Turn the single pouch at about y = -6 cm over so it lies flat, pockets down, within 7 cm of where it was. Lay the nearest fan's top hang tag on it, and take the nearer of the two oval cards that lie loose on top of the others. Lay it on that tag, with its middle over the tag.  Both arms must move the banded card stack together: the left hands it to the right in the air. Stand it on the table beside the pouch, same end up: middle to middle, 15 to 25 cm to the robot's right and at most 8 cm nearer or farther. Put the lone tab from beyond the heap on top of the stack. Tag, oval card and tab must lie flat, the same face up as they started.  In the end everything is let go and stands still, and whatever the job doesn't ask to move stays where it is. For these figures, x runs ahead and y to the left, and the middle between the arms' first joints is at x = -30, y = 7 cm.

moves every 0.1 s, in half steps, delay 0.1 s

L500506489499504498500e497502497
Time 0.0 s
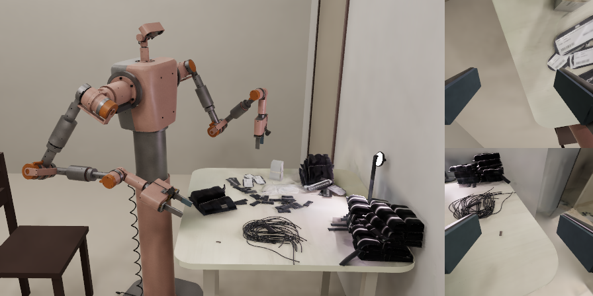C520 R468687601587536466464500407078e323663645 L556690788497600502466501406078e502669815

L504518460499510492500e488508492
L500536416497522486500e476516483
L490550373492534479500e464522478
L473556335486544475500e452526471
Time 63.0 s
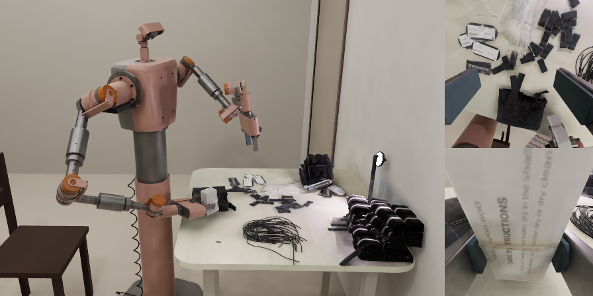C520 R485711650573523564566497425041e366655574 L540664711516598506532500405077e523632777

R446518465498492511490e475466475
R479508484498496505490e490486491
R497502497
hold
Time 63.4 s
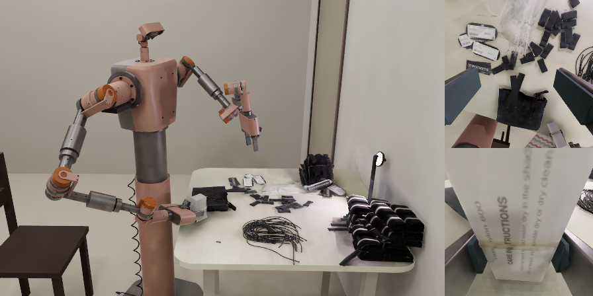C520 R478713646569527567570499428041e362649570 L540664711516598506532500405077e523632777

hold
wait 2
R501504497
R501510497
R500514500
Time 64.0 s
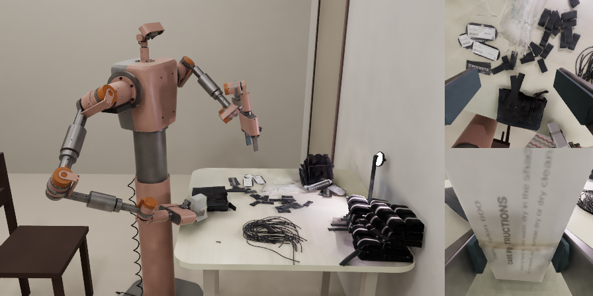C520 R479713646569527567570499428041e361650570 L540664711516598506532500405077e523632777

R500514500e487520522
R500510500e485520523
R502510499
R500512500
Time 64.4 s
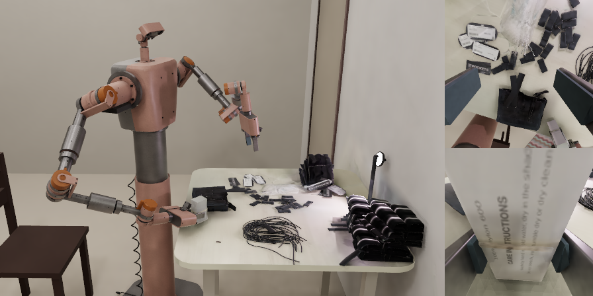C520 R479716646569527567570499428041e360653573 L540664711516598506532500405077e523632777

R500512500
R500514500
R500512500e493514516
R500510500e491514516
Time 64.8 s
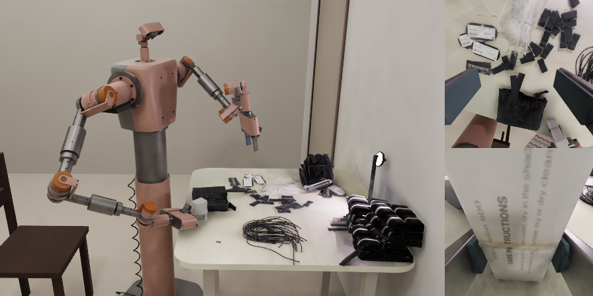C520 R479718646569527567570499428041e360654575 L540664711516598506532500405077e523632777

R500512500500502500490
R499514498
R500500500
R500500500
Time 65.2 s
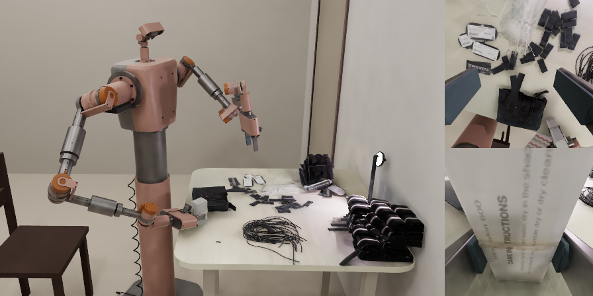C520 R480718647570525567570499428041e360656577 L540664711516598506532500405077e523632777

hold
hold
R497502499499500498532
R497502499500500500532
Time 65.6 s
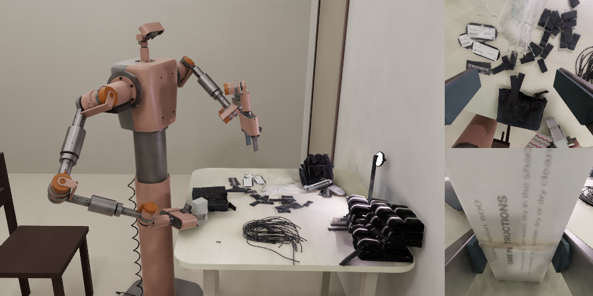C520 R479719647570526567569499428056e359655576 L540664711516598506532500405077e523632777

R486482486500500500516
R475460475
R461442459
R450432453
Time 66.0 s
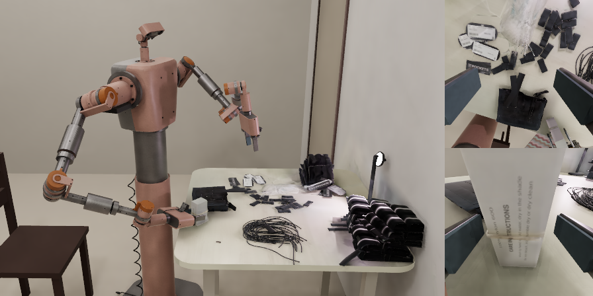C520 R475712642570526567569498428072e354649573 L540664711516598506532500405077e523632777

R448428447
R448430449
R469460469
R489488489
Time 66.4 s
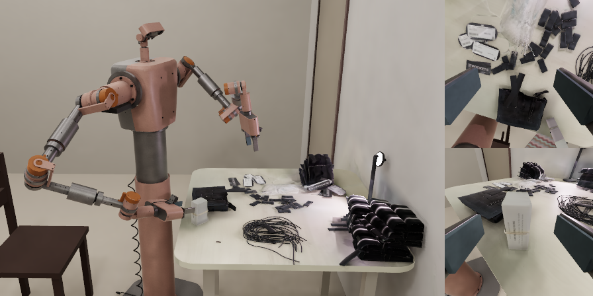C520 R466700633570526567569499428072e346638568 L540664711516598506532500405077e523632777

hold
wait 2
L501504497e500502500
L511510489497500499500e498502501
L523520476493502498500e499504503
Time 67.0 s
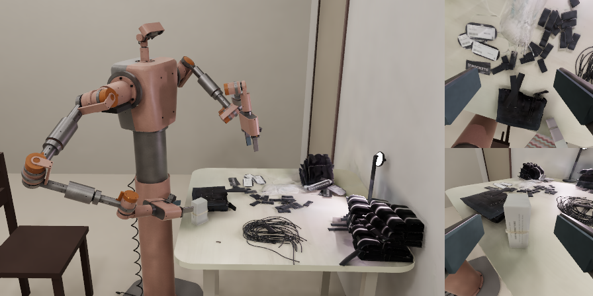C520 R465700633570526567569499428072e345637568 L541665709517598504531499405077e523632777

L534532466490504495500e497506503
L546542457489504494500e496508501
L559550452490506491500e496510500
L572556449489508487500e494510502
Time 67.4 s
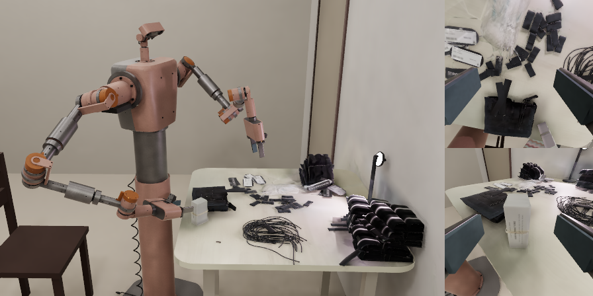C520 R465700633570526567569499428072e345637568 L552674699522597495526489404077e522634777

L581562450487510483500e495512504
L592564454488512481500e493514505
L600566459491516478500e493514503
L602566465494518474500e493514503
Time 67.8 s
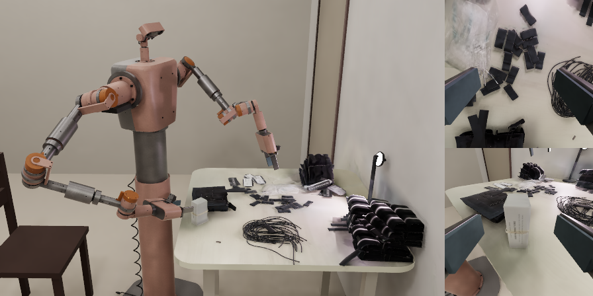C520 R465700633570526567569499428072e345637568 L571687689536592484513478403077e521637778

L603566471496522472500e493516505
L599564479499526468500e492518507
L593564486501528470500e492516507
L584562491506530470500e493514505
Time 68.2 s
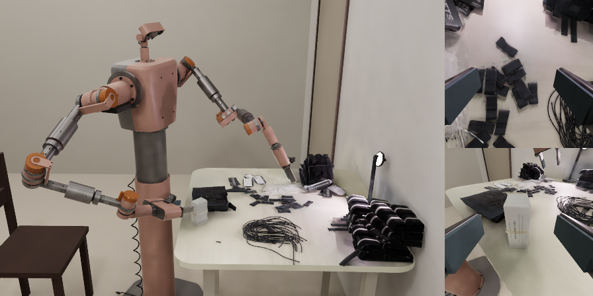C520 R465700633570526567569499428072e345637568 L589697684549583475491476403077e520639778

L575558495506530470500e493514503
L564556499508532471500e493514505
L552554501509532473500e493514503
L539550502510530477500e493512503
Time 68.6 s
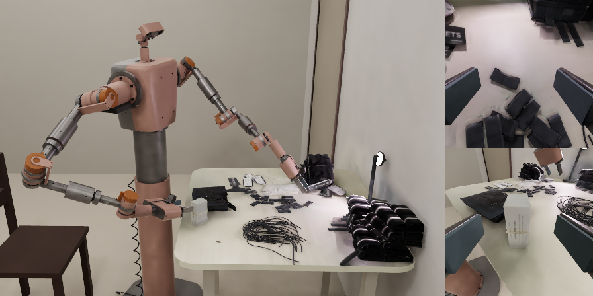C520 R465700633570526567569499428072e345637568 L603708682559573466464486408077e518642779

L527546504512528480500e494510502
L519540504509524484500e494508502
L512532504506520487500e497508503
L508526503507514491500e496504501
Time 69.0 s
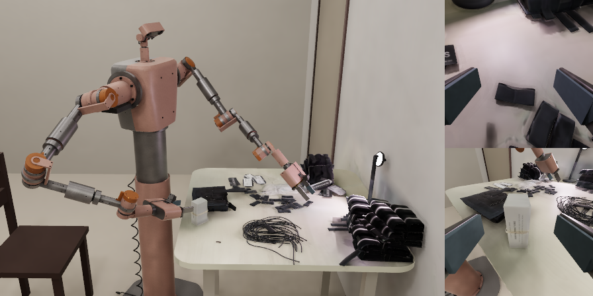C520 R465700633570526567569499428072e345637568 L607716683561568459447497415077e517643780

L503516503504508494500e497502499
L501506502e499502503
hold
hold
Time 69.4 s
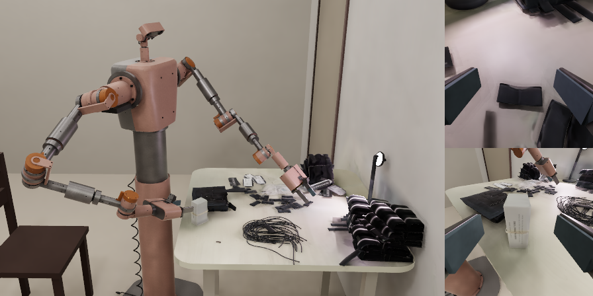C520 R465700633570526567569499428072e345637568 L608718683562567459444500417077e517644780

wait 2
L499502498
L499504498
L499504498
L499504496
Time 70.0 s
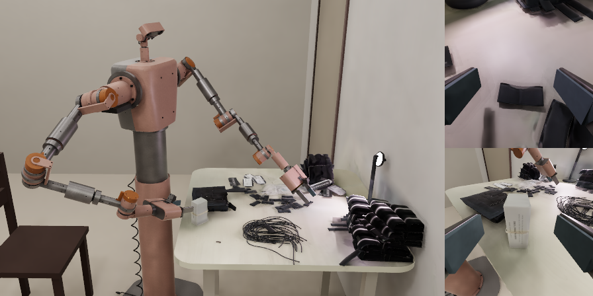C520 R465700633570526567569499428072e345637568 L608719683562567459444500417077e517644779

L499504496e488506492
L499504496e488508492
L497504497
L497504499
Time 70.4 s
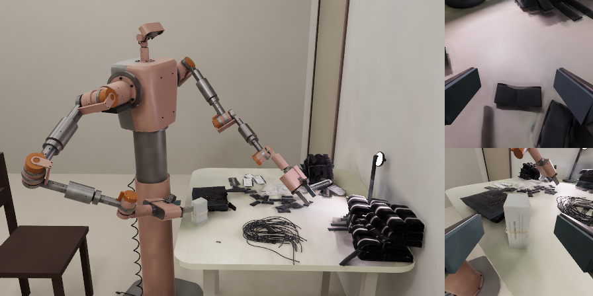C520 R465700633570526567569499428072e345637568 L607719683562567458444500417077e515645778

L499504498
L499504496
L499504496
L499502496
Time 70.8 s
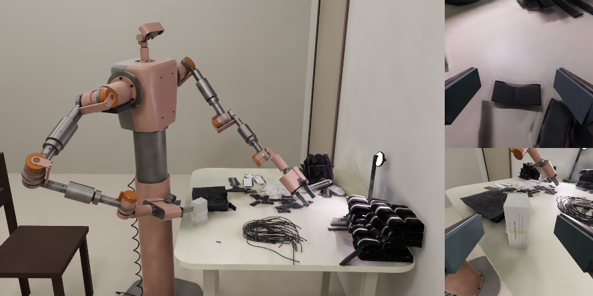C520 R465700633570526567569499428072e345637568 L607721682562567459444500417077e515645777

L499504498
L500504500
L500504500
L500504500
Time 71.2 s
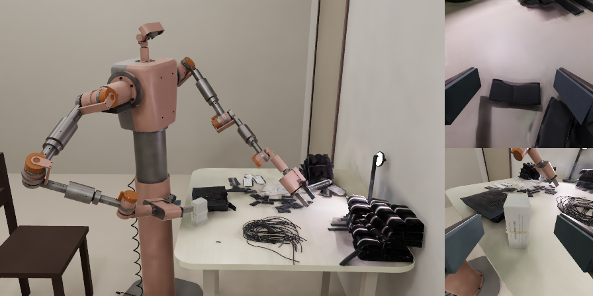C520 R465700633570526567569499428072e345637568 L607722682562567459444500417077e514644776

L500504500
L499506498
L499506498
L499504498
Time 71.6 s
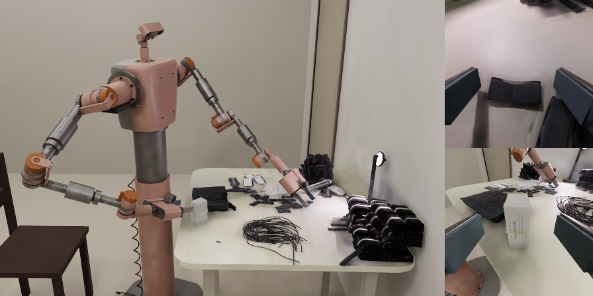C520 R465700633570526567569499428072e345637568 L606723682562567459444500417077e514644776

L500504500
L500504500
L500504500
hold
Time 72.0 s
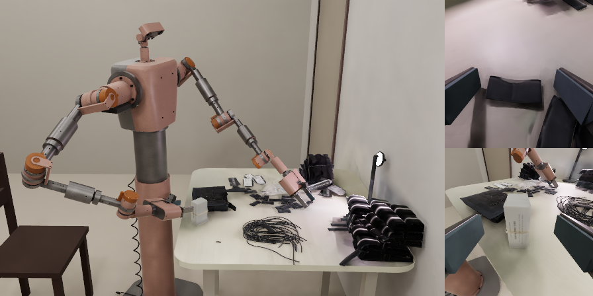C520 R465700633570526567569499428072e345637568 L606724682562567459444500417077e514644775

L502502499
L499504498
L500506500
L500506500
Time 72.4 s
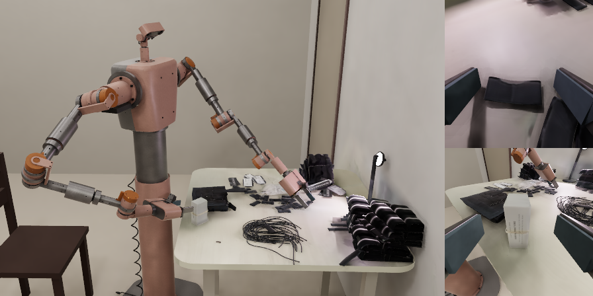C520 R465700633570526567569499428072e345637568 L607724682562567458444500417077e514643774

L500500500
L500500500
hold
hold
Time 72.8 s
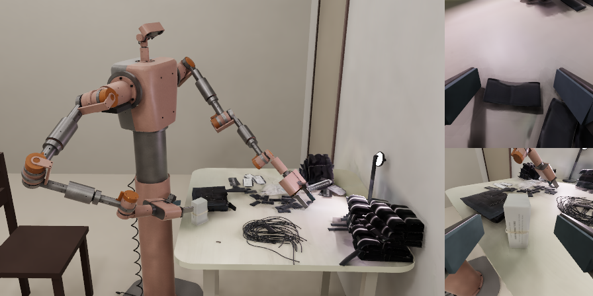C520 R465700633570526567569499428072e345637568 L607724682562567458444500417077e514643773

L500500500500500500495
L500500500500500500495
L500500500500500500494
L500500500500500500494
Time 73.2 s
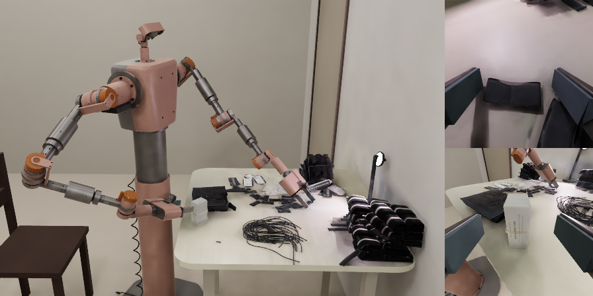C520 R465700633570526567569499428072e345637568 L607724682562567458444500417071e514643773

L500500500500500500494
L500500500500500500494
L500500500500500500494
L500500500500500500494
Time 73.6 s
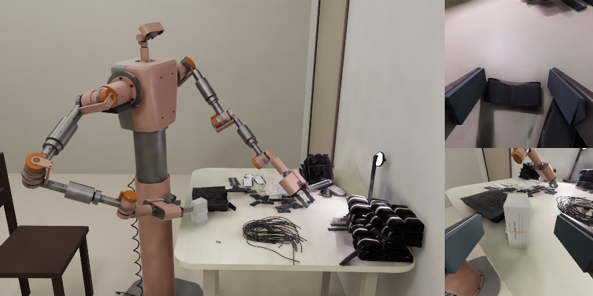C520 R465700633570526567569499428072e345637568 L607724682562567458444500417062e514643773

L500500500500500500494
L500500500500500500494
L500500500500500500494
L500500500500500500494
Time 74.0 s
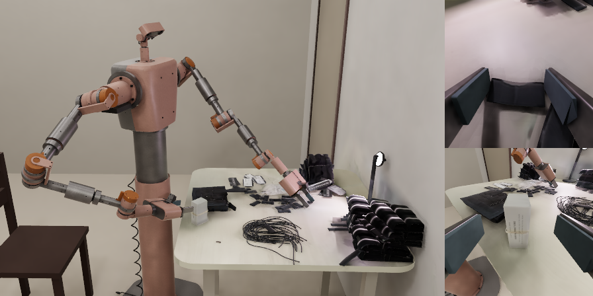C520 R465700633570526567569499428072e345637568 L607724682562567458444500417055e514643773

L500500500500500500494
L500500500500500500494
L500500500500500500495
L500500500500500500495
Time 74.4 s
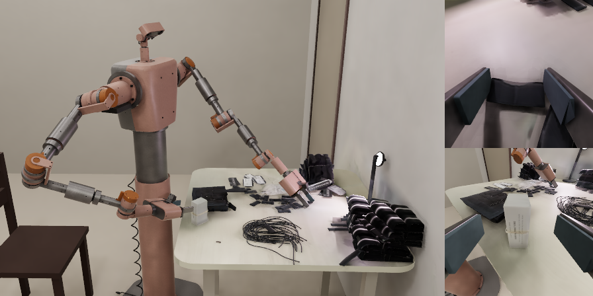C520 R465700633570526567569499428072e345637568 L607724682562567458444500417054e514644775

L500480500500500500507
L500460500
L478428493
L456406487
L446410482
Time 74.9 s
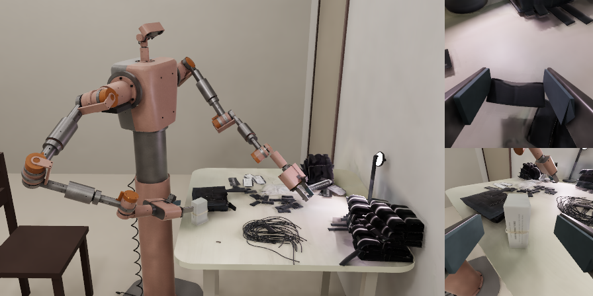C520 R465700633570526567569499428072e345637568 L603711681562567459444501417054e515646781

L446426482
L469462491
L488488496
hold
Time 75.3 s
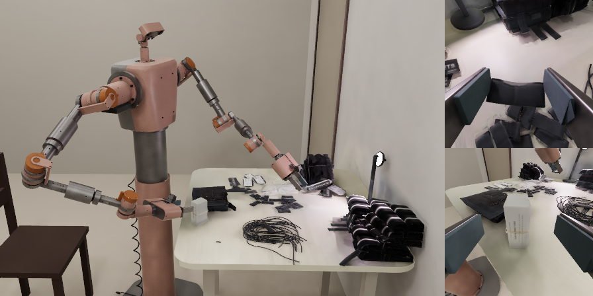C520 R465700633570526567569499428072e345637568 L596701678562567458444500417054e516649785

hold
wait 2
L494500496500502500500e500502500
L474504482503508501500e497504499
L446508465503518503500e492506497
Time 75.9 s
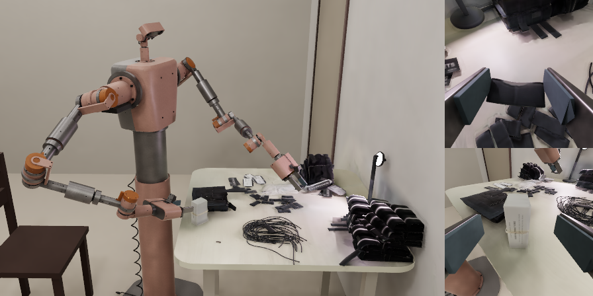C520 R465700633570526567569499428072e345637568 L593702676560568457440501420054e515650784

L417510451504528505500e487510494
L388510438507536506500e484512491
L366508429507542508500e480514488
L345504425505548507500e478514487
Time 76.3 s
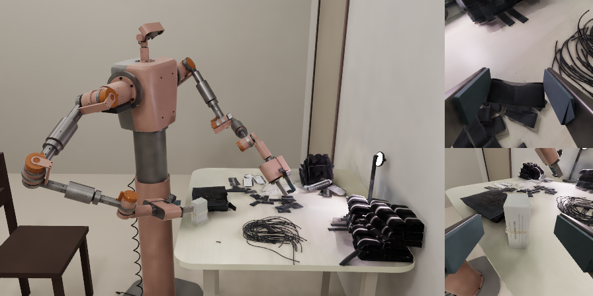C520 R465700633570526567569499428072e345637568 L573704666546572448423502436054e512652783

L328500425503552507500e476516488
L313496430502556506500e474516488
L304486436500558504500e473516487
L302480447498560505500e474516488
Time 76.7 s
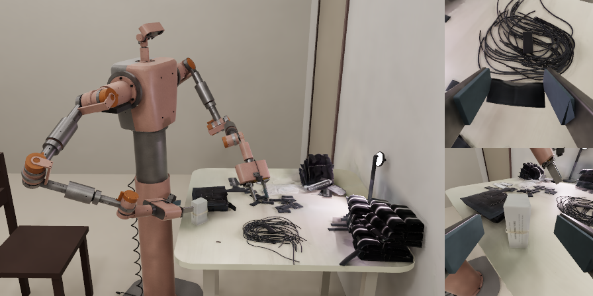C520 R465700633570526567569499428072e345637568 L536703651520574436404501472054e507655781

L304472457493558505500e474516488
L312466469491554504500e475514490
L328466480490550502500e477512490
L350466489490544502500e479510491
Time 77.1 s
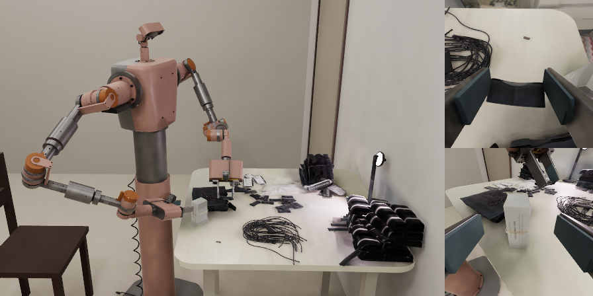C520 R465700633570526567569499428072e345637568 L498697645491570430401500512054e503657779

L376468496493538503500e484508491
L409474498494528502500e486504492
L446484499496514501500e492504497
L478494500e497502499
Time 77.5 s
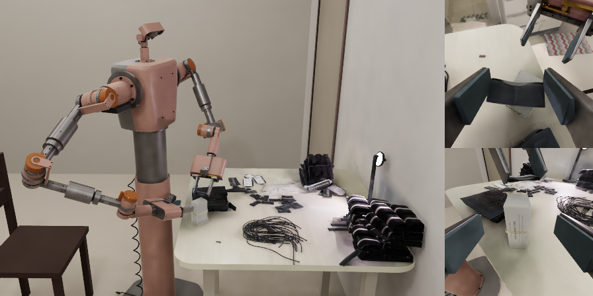C520 R465700633570526567569499428072e345637568 L479692644476567430405500532054e500659777

L496498501
hold
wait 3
L500512500
L499524498
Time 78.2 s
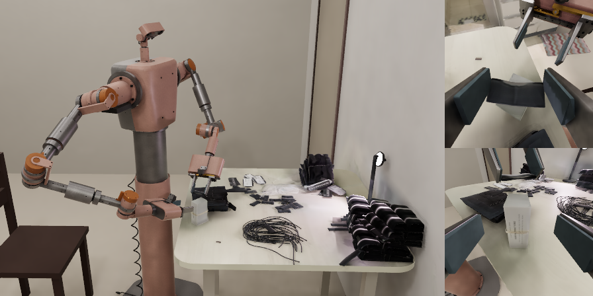C520 R465700633570526567569499428072e345637568 L478691644475567430405500533054e498660777

L497530499e458530501
L498530501497502499500e447534501
L497518499
L500506500
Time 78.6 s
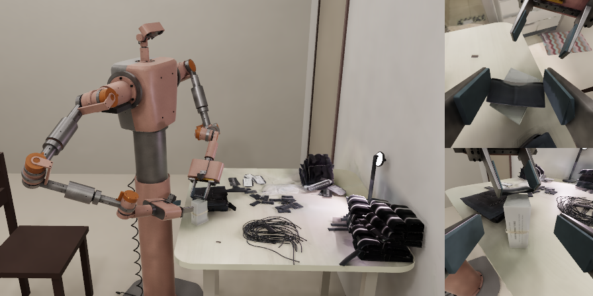C520 R465700633570526567569499428072e345637568 L477698644475567430406500534054e493663778

L500500500501500502522
L500500500500500500522
L500500500500500500508
hold
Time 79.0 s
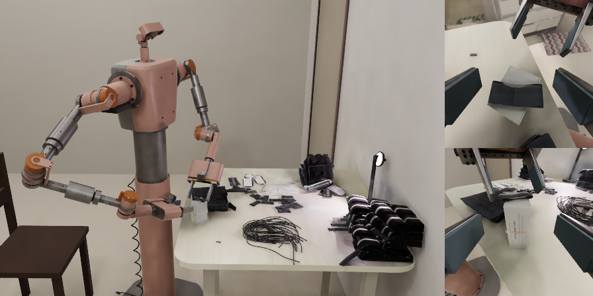C520 R465700633570526567569499428072e345637568 L478697644475566430406500534076e493664778

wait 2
L502476506
L505452513
L512434532e505504513
L519428549e509508522
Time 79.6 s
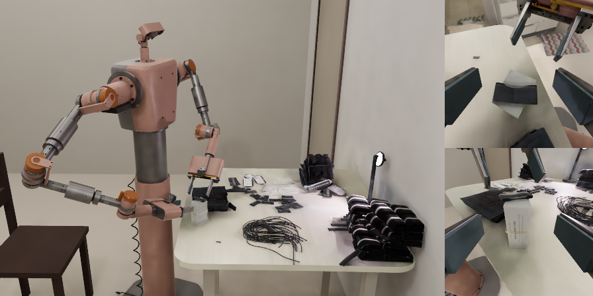C520 R465700633570526567569499428072e345637568 L479687649475566430406500534076e495663780

L521428556
L523432560
L519446549
L514460535
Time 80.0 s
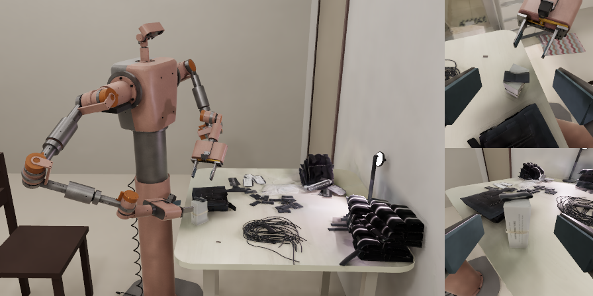C520 R465700633570526567569499428072e345637568 L482676658475566429406500534076e498664784

L507480519
L504494505
hold
hold
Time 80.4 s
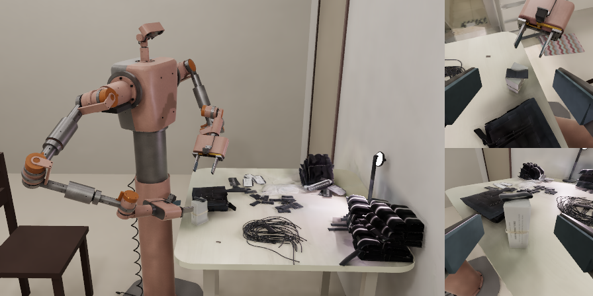C520 R465700633570526567569499428072e345637568 L483674661475566429406500534076e500663786

hold
hold
hold
hold
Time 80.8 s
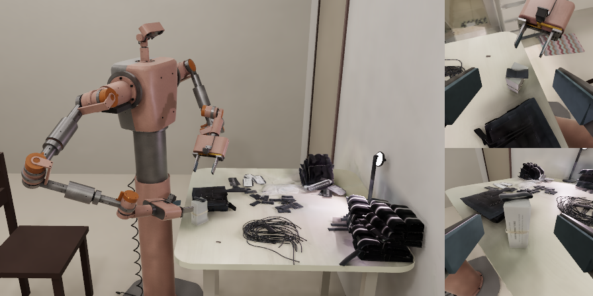C520 R465700633570526567569499428072e345637568 L483674661475566429406500534076e500663786

hold
hold
hold
hold
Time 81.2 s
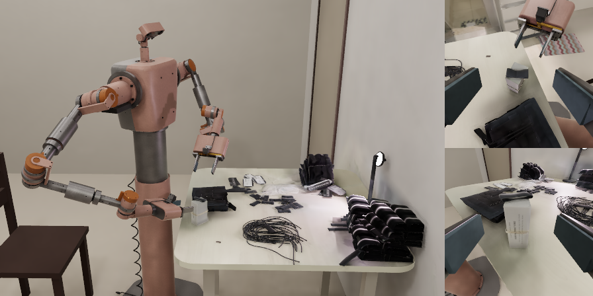C520 R465700633570526567569499428072e345637568 L483674661475566429406500534076e500663786

hold
hold
hold
hold
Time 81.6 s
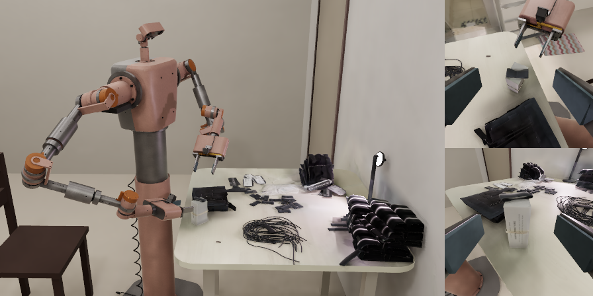C520 R465700633570526567569499428072e345637568 L483674661475566429406500534076e500663786

done
